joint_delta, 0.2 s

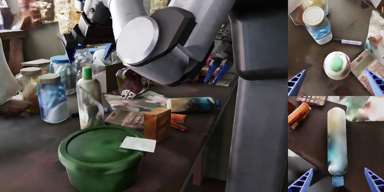R joints 48 -26 -17 -141 -65 68 -128, 136 -251 110, 40 43 -81, 50 -84 -20, 87. L joints -28 28 -13 -129 31 96 77, 422 104 236, 56 -32 -77, -49 -87 0, 103. Camera -48 745 385, 39 -86 -32, -91 -42 0

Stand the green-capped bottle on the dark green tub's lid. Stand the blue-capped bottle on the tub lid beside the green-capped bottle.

R475510534519536495506499 L511498486515487474505500
